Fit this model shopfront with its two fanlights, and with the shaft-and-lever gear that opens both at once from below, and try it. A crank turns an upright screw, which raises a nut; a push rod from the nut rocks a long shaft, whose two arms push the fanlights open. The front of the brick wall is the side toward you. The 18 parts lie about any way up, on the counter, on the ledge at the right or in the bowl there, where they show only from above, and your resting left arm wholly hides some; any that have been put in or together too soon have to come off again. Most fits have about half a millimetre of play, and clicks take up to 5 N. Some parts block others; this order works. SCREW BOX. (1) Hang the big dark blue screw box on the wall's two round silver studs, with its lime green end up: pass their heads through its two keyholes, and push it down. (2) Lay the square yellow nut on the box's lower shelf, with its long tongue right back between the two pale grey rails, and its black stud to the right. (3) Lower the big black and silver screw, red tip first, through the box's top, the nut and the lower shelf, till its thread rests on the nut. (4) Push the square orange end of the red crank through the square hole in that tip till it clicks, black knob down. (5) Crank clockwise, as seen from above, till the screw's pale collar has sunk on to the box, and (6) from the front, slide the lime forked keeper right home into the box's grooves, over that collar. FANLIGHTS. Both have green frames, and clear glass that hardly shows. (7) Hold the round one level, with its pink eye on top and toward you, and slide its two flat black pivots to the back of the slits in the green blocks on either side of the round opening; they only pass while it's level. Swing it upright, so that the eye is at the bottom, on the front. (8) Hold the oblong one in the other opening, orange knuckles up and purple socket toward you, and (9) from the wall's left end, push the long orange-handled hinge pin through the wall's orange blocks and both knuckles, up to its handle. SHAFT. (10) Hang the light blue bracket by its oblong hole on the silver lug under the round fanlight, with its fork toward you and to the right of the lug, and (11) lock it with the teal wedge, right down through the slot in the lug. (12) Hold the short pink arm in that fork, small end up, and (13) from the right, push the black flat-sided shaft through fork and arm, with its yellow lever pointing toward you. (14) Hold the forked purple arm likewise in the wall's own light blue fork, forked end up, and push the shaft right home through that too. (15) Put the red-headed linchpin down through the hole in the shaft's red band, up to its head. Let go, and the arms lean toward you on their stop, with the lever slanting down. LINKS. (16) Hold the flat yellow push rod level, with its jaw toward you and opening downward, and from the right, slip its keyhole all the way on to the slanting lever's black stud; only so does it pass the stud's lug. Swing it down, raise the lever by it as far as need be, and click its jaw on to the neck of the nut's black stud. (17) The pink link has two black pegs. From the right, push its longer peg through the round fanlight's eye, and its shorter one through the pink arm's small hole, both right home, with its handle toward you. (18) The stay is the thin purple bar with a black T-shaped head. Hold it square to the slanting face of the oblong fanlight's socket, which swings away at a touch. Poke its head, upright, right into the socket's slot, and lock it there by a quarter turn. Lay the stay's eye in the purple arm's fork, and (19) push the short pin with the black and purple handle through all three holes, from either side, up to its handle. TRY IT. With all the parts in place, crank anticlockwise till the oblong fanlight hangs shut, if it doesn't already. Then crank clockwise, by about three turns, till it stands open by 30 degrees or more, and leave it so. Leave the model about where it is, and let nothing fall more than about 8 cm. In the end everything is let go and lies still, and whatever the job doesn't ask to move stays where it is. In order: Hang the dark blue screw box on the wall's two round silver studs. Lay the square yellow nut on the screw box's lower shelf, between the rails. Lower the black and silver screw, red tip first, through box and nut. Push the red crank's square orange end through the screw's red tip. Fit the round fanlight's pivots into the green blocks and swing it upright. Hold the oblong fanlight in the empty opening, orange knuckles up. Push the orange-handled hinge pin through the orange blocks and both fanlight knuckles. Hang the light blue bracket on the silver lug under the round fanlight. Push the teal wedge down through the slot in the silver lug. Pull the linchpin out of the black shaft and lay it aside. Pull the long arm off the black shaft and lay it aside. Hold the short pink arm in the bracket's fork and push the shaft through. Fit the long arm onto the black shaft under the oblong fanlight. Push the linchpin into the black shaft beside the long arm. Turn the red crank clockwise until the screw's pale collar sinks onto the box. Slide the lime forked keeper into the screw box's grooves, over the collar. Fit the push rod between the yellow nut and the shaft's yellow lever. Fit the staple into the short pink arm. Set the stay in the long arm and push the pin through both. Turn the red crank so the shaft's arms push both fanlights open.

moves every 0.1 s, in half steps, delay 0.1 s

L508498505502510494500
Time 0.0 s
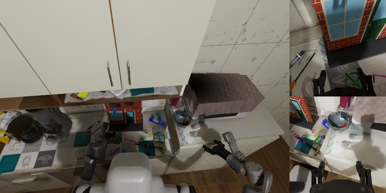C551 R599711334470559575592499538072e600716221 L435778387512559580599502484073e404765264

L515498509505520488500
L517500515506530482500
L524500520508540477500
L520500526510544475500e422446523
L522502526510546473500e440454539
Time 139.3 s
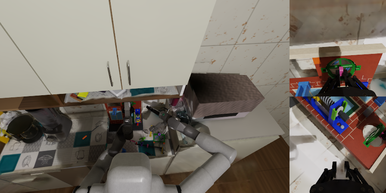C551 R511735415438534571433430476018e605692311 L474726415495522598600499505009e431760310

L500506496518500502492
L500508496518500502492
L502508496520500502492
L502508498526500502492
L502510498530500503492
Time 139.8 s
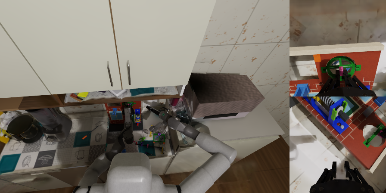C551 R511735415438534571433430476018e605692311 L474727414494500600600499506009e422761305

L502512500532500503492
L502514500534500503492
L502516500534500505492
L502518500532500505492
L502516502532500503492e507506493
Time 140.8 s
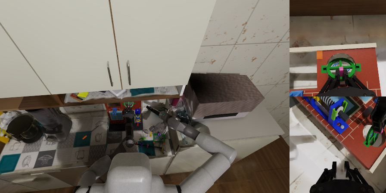C551 R511735415438534571433430476018e605692311 L474731414495445584600499505009e420762302

L501520508
L499522510
L499522510
L501520512
L501520512
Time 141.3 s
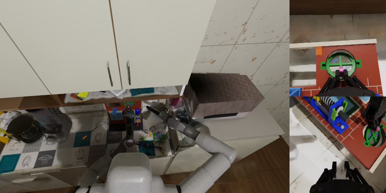C551 R511735415438534571433430476018e605692311 L474734416495444583600499505009e421762304

L501520512
L501518512
L499516510
L499512506
L500510504
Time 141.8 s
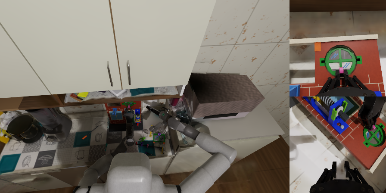C551 R511735415438534571433430476018e605692311 L474736418495444583600499505009e423762305

L502508502
L500508502
L500508502
L500508502
L500508502
L500506500
L500504500
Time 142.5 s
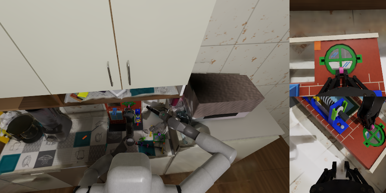C551 R511735415438534571433430476018e605692311 L474736418495445583600499505009e423762305

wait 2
L500504498498500502514
L500504498500500500510
L500500496502500500506
hold
L502500494
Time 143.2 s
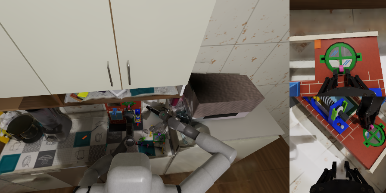C551 R511735415438534571433430476018e605692311 L474737418495445583600499505019e423762304

L503504490
L503508484
L504510480
L504512476
L504508476
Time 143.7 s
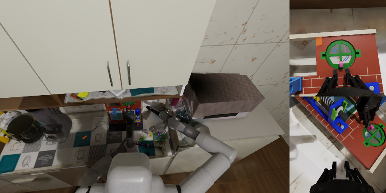C551 R511735415438534571433430476018e605692311 L474740415495445584600499506019e422763303

L503502486
L502496494
L502492496
L502492496
L502496498
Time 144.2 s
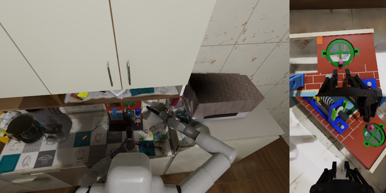C551 R511735415438534571433430476018e605692311 L474741413495445583600499506019e422763301

hold
hold
R505492490501498488500 L505502492490508503512
R508484479502496478500 L509506485479514508512
R524466474507490464500 L510506479477516510507
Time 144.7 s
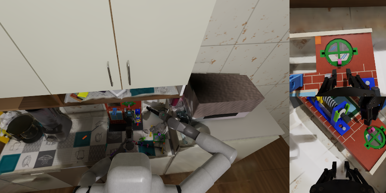C551 R511735413440538570429434475018e606691310 L475741412499450586600501502026e418763300

R540462473510486453500 L510506477477518510500
R548466482510486457500 L512508471471522512500
R545480486507488462500 L515510465465526513500
R537494491504492472500 L515506459463530515500
R523498492504494482500 L518504457462530517500
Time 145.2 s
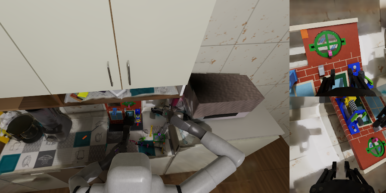C551 R522730407450556566413467462018e608683305 L479746404525482595597511477030e400758293

R510500495503496492500 L520502454462528517500
R504498498 L522500450463528515500
L529496444463530515500
L535496441462530517500
L558496435463526515500e521504532
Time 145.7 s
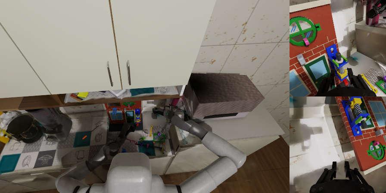C551 R523730407451557566413470460018e608683304 L485751392547520586586510450030e389751293

L578500432465522515500e560528545
L599520444473514508500
L606538461484506505500
L606574463486500503500
L597586468488496501500
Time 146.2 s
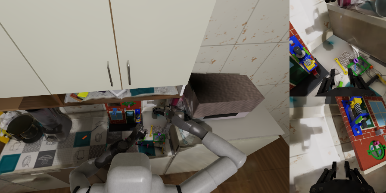C551 R523730407451557566413470460018e609683304 L509759377553546571579504439030e407758300

L589604471488492501500
L582608477490488501500
L574614478490484503500
L568614482492480503500
L555602487494476501500
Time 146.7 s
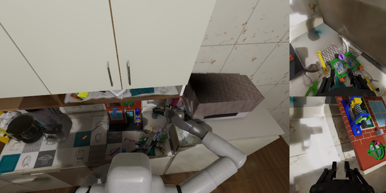C551 R523730407451557566413470460018e609683303 L528786373542551575587501450030e427766297

L545592490494472501500
L532562505496484502500
L523538516
L506514521
L503502510e501494514
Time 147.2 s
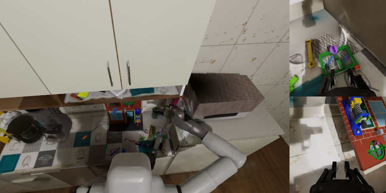C551 R523730407451557566413470460018e609683303 L535799374533554578592501461030e439768294

L502498502e499496512
hold
hold
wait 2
L503508512
L508516523500498498500
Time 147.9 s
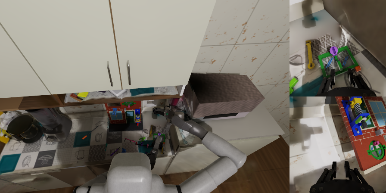C551 R523730407451557566413470460018e609683303 L535800375533553578592501461030e440767296

L510518529
L510516529502500498500
L506512523e502488526
L503508512e500488524
L501502508502500502490
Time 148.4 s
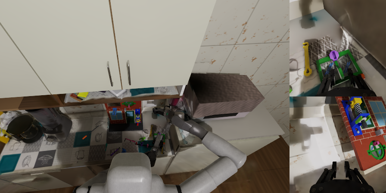C551 R523730407451557566413470460018e609683303 L537803381533552579592499461030e442765299

L500504504500500502490
L502502500500500500489
L504502500500500500494
L504502502500500500481e499492516
L504502502500500500483e496490520
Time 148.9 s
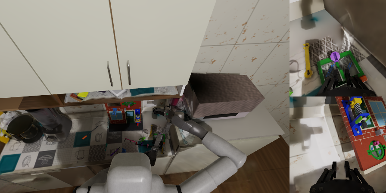C551 R523730407451557566413470460018e609683303 L537804382533552579592500462012e442765301

L500502504502502502492
L498502502500500502494
L498500502500500500494
L500502500500500500494
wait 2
R489506491495504510529
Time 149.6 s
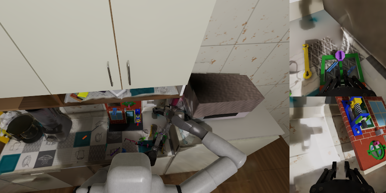C551 R523730407451557566413470460018e609683303 L538804382533552579592500462007e441763303

R477512484490506519529
R464522473483510531518
R453526466481512541500
R449528458476512544500
R450530454472512546500
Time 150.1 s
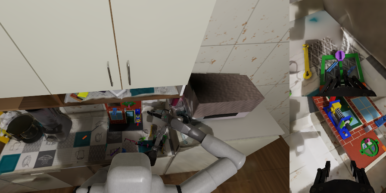C551 R515733401442551564422444473047e610686303 L538804382533552579592500462007e441763303

R452526450472512544500
R452528446470512544500
R453526442470512544500
R455528440468510543500
R455530436466510543500
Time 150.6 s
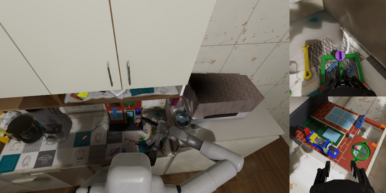C551 R502739388430540559451413500047e611693301 L538804382533552579592500462007e441763303

R457532434466510541500
R457534434464508541500
R459536436462508541500
R464536451465506537500
R465534461467504533500
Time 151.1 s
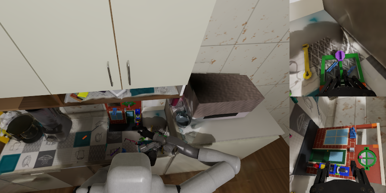C551 R491746372421528555489406532047e612700301 L538804382533552579592500462007e441763303

R473528482474504526500
R480522496480502518500
R479514510491502509500
R477512516e484522523
R485506511e489516513
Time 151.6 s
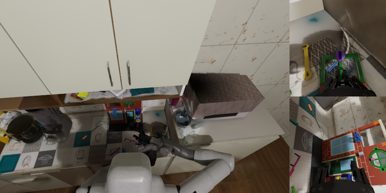C551 R484751370418522553506412547047e609706305 L538804382533552579592500462007e441763303

R496504504
hold
hold
R500502500492502495500
R502500498485502493500
R501490492477504488500
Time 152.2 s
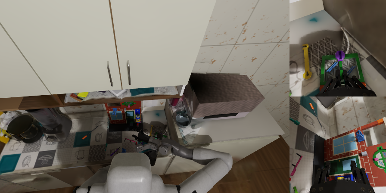C551 R484752370419528551504415553047e608706307 L538804382533552579592500462007e441763303

R507490493469508481500
R503484490469508481500
R502484494473508484500
R494488498483504489500
R490494503491504493500
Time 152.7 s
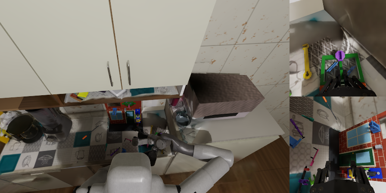C551 R485752368429553546497432573047e607701309 L538804382533552579592500462007e441763303

R485504509494502498500
R483510513
R489508509
R496504502
hold
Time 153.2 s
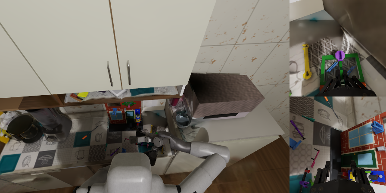C551 R483753370430555546497434575047e604701313 L538804382533552579592500462007e441763303

hold
R508494495
R517488489
R504496498
R485506509
R487508507
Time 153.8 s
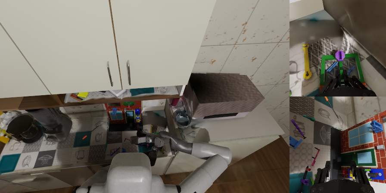C551 R483752369430555546497434575047e605700311 L538804382533552579592500462007e441763303

R498506502
hold
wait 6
R514484501 L500482500
R530470501 L500464500
R552440500 L498450506501506494494
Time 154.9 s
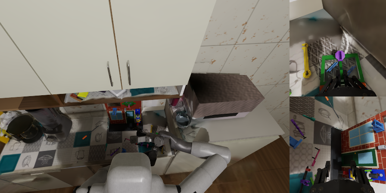C551 R485752370430556545497435576047e605700311 L538804381533554578592501461007e440763304

R568424500 L499446512499512488494
R566422506 L495456514497524484494
R558430505 L495462514496534478494e419476533
R542448502 L479462516494538475494e403468534
R530462501 L474454518494542473494
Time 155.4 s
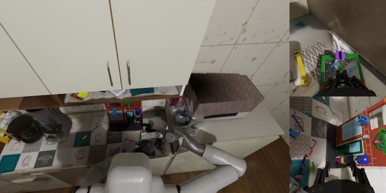C551 R501736370430556545497435576047e614695296 L538796380560552561577483438007e424759308

R512480499 L455442512494544473494
R502490500 L439432509494542473494
R498496498 L414418501498538480494
R498496498 L396410493501534486494
R498496498 L389408487518532496494
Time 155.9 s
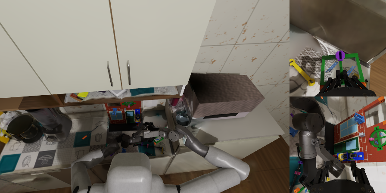C551 R503733370430555546497434575047e615694293 L521782377588540526541463417007e400746311

R498496498 L391412481534530501494e408438468
L402420478544530506494e421442463
L411428480549528508494
L423436485551528508494
L433444490551526508494
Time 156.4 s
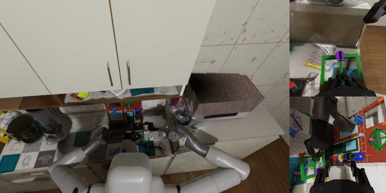C551 R503733370430555546497434575047e615694293 L496766370591538515516499401007e380731304

L442454497551524510494
L448458500553524511494
L453462506553526511494
L457468508551526512494
L458474517551524512494
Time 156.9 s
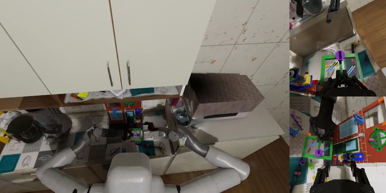C551 R503733369430555546497434575047e615694294 L482759370590542511490544410007e373723299

L460476521551524514494
R484516501 L464480523549526516494
R470530501 L468480527549526516494
R446560495 L469484532545526518494
R430576496 L473486532542528520494
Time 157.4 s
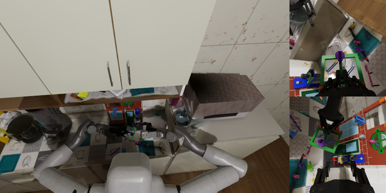C551 R498736370430554547498433574047e613695298 L473757374586551509465570438007e372720299

R430578492 L481486531537524517494e514506521
R438570495 L486486527529518514494e512508519
R456552496 L490488521521514514494
R470538495 L492490519519514514494
R486522501 L499486514513510507494
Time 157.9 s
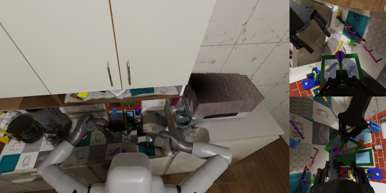C551 R484751370430555546497434575047e605700311 L467758380578562508444575464007e375720304

R496512500 L503486506
R500504500 L504490502
R500504500 L504490500
R500504500 L504490500
L504490500
L504492500
L504494500
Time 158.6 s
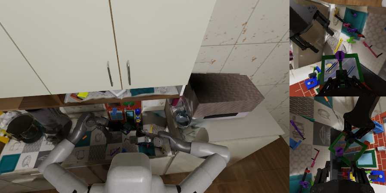C551 R483753370430555546497434575047e604701313 L467757381577564509441575469007e376720305

L502496500
hold
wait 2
R489508507
R481514512
R477518514
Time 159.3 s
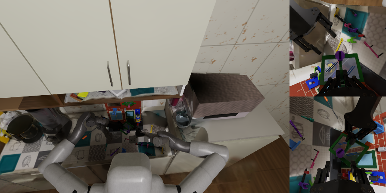C551 R481754371430555546497434575047e602702315 L467756381577564509442575469007e376720305

R477520514
R479520514
R479520514
R483514511500500498485
R489510507500500498485
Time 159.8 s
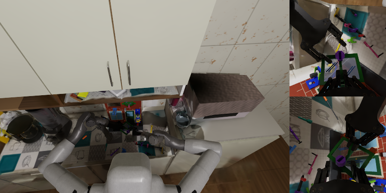C551 R476758374430555546497434575045e597704320 L467756381577564509442575469007e376720305

R496504504500502500460
R498502502500502500466
R498500500500500500478
R500500500500500500478
R500500500500500500478
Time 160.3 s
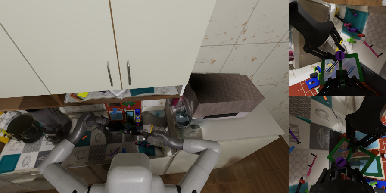C551 R475759375431555546497434575023e596704321 L467756381577564509441575469007e376720305

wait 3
L500498500498500498514
L498498500498500498512
L498498500500498500509
L494502501
L488498499
L482494498
